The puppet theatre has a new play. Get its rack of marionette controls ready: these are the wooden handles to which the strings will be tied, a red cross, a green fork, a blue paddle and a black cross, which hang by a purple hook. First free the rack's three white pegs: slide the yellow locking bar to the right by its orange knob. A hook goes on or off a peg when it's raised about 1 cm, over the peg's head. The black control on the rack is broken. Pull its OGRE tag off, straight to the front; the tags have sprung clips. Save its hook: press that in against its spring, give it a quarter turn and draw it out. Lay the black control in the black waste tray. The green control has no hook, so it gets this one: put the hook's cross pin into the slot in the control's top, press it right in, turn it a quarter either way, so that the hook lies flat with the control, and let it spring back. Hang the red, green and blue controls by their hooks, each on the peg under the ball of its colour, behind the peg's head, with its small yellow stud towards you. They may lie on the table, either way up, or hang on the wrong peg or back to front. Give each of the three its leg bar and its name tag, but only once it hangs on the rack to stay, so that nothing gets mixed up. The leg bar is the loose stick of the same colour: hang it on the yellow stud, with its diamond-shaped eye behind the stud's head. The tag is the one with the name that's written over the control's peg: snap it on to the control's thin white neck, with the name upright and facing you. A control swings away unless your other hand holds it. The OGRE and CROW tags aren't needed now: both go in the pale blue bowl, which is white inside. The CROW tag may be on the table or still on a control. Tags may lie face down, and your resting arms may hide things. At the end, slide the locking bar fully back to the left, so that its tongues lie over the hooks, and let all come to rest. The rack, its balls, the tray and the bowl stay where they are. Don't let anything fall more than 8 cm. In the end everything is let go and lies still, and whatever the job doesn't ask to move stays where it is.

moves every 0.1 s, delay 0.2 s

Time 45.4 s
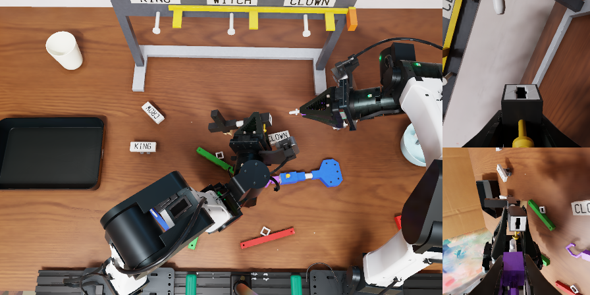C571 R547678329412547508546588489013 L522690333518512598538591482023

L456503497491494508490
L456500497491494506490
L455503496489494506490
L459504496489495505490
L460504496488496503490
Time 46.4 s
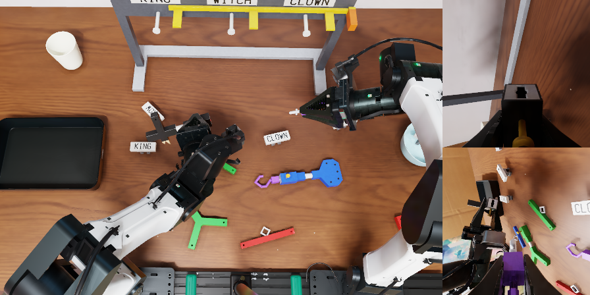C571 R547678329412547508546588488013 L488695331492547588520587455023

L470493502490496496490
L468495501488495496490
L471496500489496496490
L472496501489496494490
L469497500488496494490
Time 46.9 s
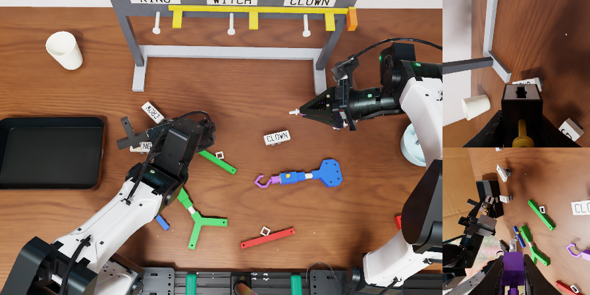C571 R547678329412547508546588488013 L471698330481564575524577441023

L472497500489497494490
L473497500489498494490
L470498500487497493490
L474500500488498493490
L473503500488498492490
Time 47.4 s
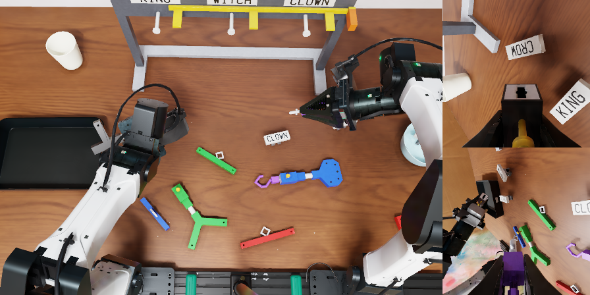C571 R547678329412547508546588488013 L455697329477577559536563431023

L472506498486497491490
L475505499488498492490
L475504500489498490490
L472504499488497488490
L476503500490497490490
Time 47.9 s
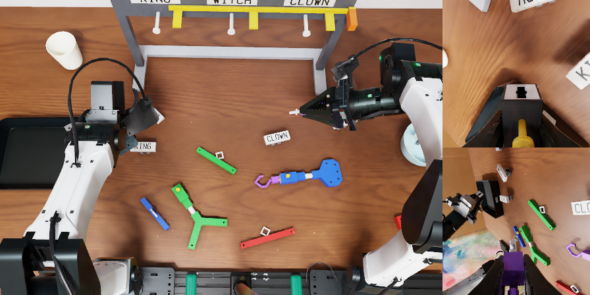C571 R547678329412547508546588488013 L441699329478588542548547426023

L475503500490497489490
L473504499489496487490
L476503500492496488490
L476504500493496487490
L474503499491495485490
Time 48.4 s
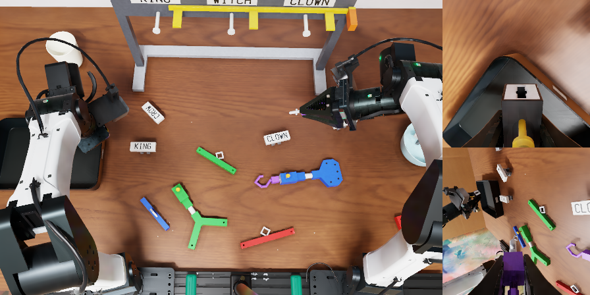C571 R547678329412547508546588488013 L426700328485596524563529427023

L478503500493495487490
L476505501495494486490
L475505499494493483490
L481505500496495486490
L486514501498497489490
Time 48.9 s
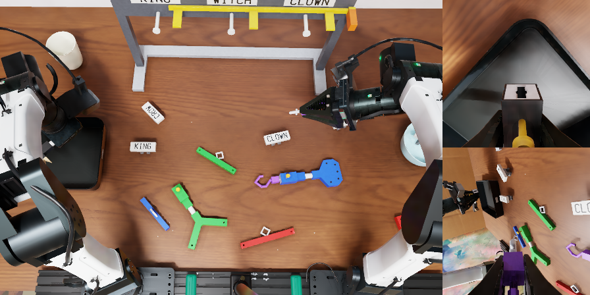C571 R547678329412547508546588488013 L413702327497599511574509434023

L492522500498498489490
L498533499498500490490
L500541497499500492490
L506530496500501494490
L511530489497501493490
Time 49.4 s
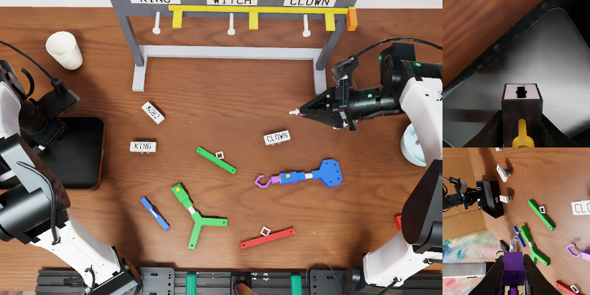C571 R547678329412547508546588488013 L405710330503599510578504438023

L510531489497501493490
L510528490498501494490
L511524488497501493490
L511516489497501494490
L510511490498501494490
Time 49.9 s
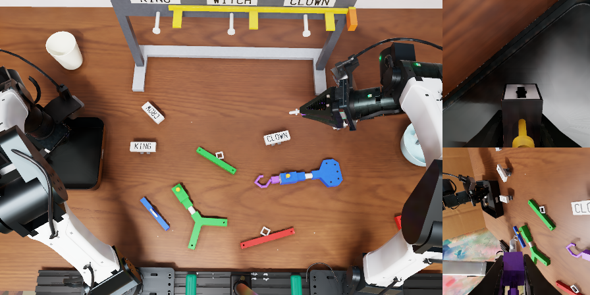C571 R547678329412547508546588488013 L406719329504599510578503438023

L510510490498501494490
L510510490498501494490
L510510490498501494514
L510509490498501494514
L508507492498501495510
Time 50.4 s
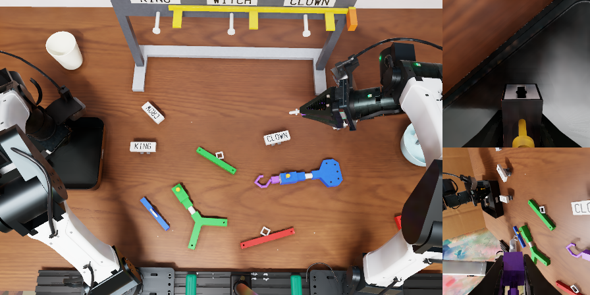C571 R547678329412547508546588488013 L407720329505599510578502438025

L505505495499501497500
L503503496
L502502497
hold
hold
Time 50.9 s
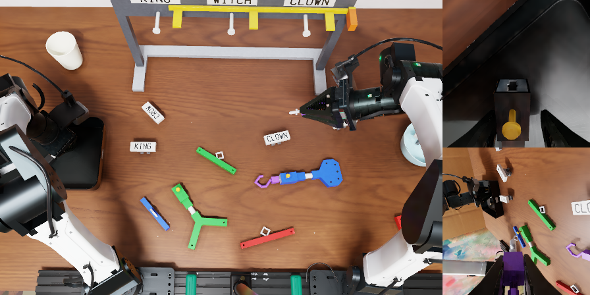C571 R547678329412547508546588488013 L408722327509599509578499437036

L500497499
L499493500
L499480500
L498467503
L497452507504498502500
L497440512507497504500
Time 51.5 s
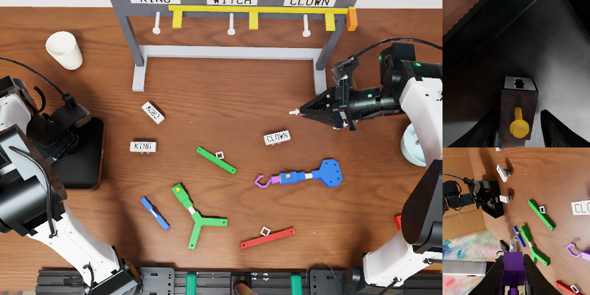C571 R547678329412547508546588488013 L411721323513599502577492437036

L508441508507491506500
L517447505507485506500
L528459498505480506506
L537471491502477504506
L530482490501481503500
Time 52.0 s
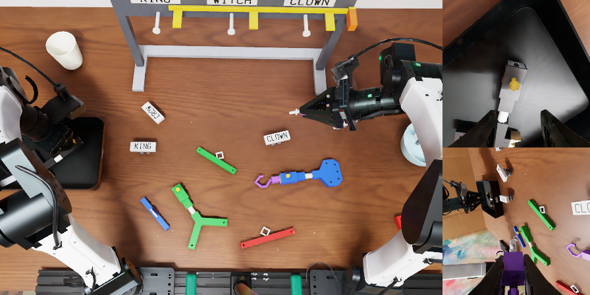C571 R547678329412547508546588488013 L415705323511599506584494445038

L527485489500479504500
L530486486500477504500
L525486489500481505500
L526485489501479505506
L529488487500477505506
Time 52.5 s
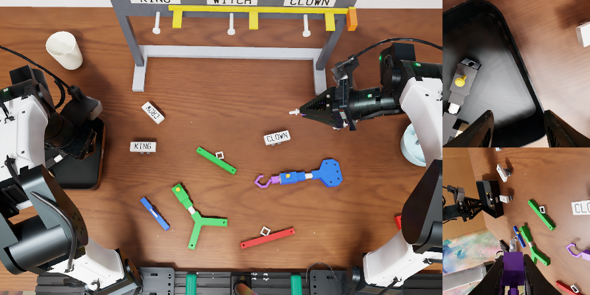C571 R547678329412547508546588488013 L430702317510599505593492465041

L524489489500480505500
L525489489501479505500
L528492486500476505500
L523492488501480505500
L524493489501478505505
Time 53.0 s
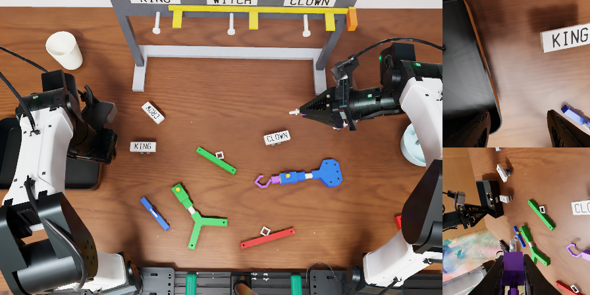C571 R547678329412547508546588488013 L442701312508600503599493486046

L527495486501476505505
L523495488501480505500
L524495488502478505500
L526497487501476505500
L522497489502480505500
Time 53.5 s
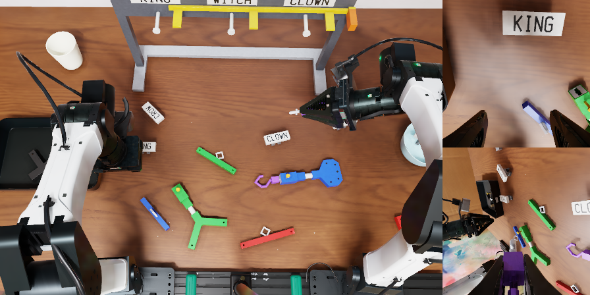C571 R547678329412547508546588488013 L454702306506600501600494508051

L523499489502477505505
L526501487502476505505
L522500489502479504500
L521500491503478504500
L521501493504478504500
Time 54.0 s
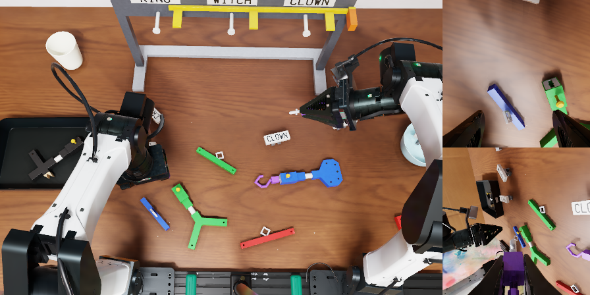C571 R547678329412547508546588488013 L467704299504600495596497528055

L522502493504480504500
L514499497505483504500
L511499499505485504500
L510500499505487504500
L509500499505489503500
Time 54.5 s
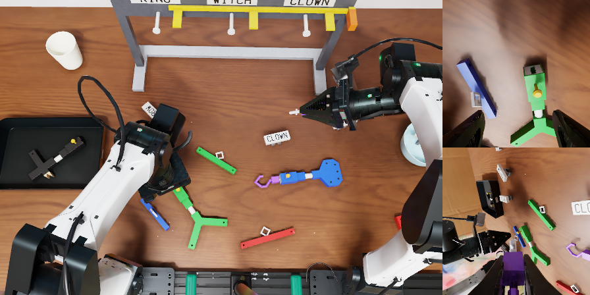C571 R547678329412547508546588488013 L475707295503600495589500546055

L507500499504490503500
L506500500504491503500
L506500501504493503500
L506500501504493503500
L506501501504494503500
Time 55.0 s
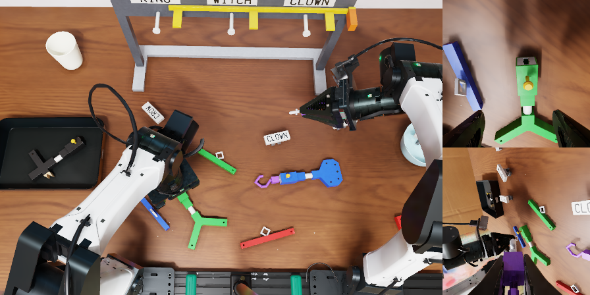C571 R547678329412547508546588488013 L479708293503600495584500555055

L504501501503494503500
L502500501503496504500
L500499502503497503500
L499499503504498503500
L499499504504499503500
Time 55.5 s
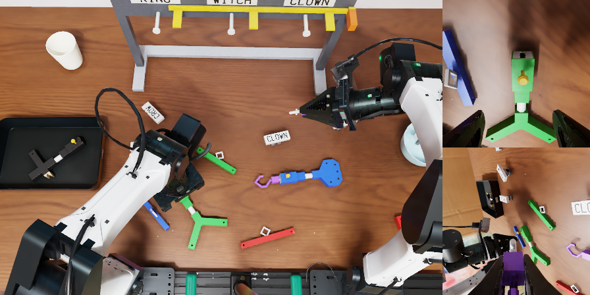C571 R547678329412547508546588488013 L482708292503600495581501559055

L499498504504499503500
L499498504503499503500
L498498503503500502500
L499498503
L500498502
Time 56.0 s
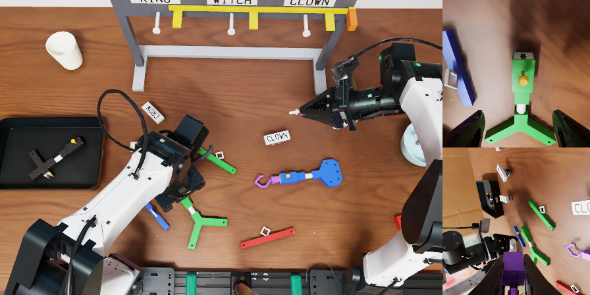C571 R547678329412547508546588488013 L481709292500600496580502560055

L501498501
L501498501
L501498501
L501498501
hold
hold
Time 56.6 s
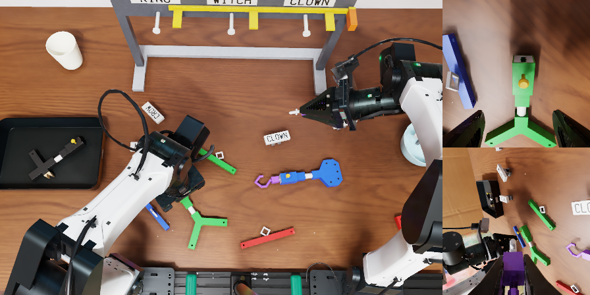C571 R547678329412547508546588488013 L481709293499600498580502560055

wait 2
L500504501
L500509501
L499519499500500499500
L496527496
L495526493496501501500
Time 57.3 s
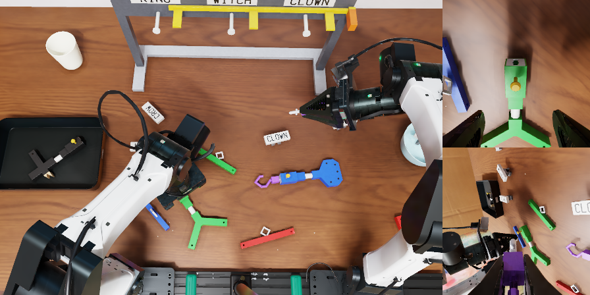C571 R547678329412547508546588488013 L482710295502600502580498559055

L495524493495501502500
L496522494496501501500
L496520494496501501500
L495518493495501502500
L496515493495501502500
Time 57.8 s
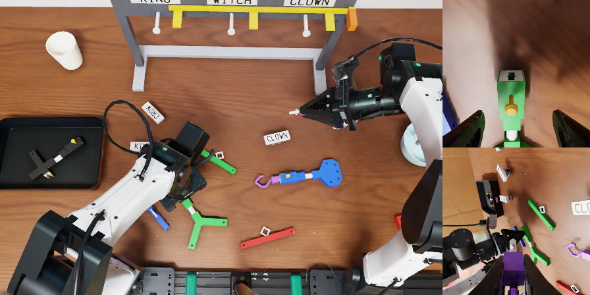C571 R547678329412547508546588488013 L482717295502600503581496559055

L496514494496501501500
L497514495496501501500
L497516495495501502500
L497516494495501502500
L496513494496501501500
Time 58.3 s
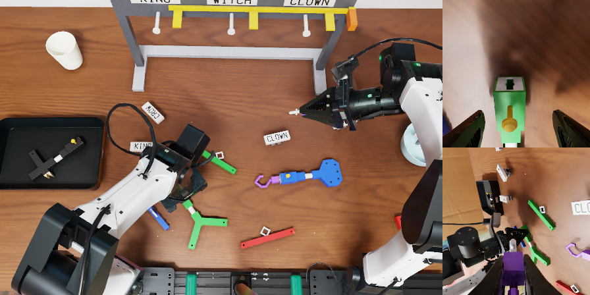C571 R547678329412547508546588488013 L483720296502600503581497559055

L495510493496501501500
L495508493496501501500
L496508493496501501500
L496507494496501501500
L496507494496501501500
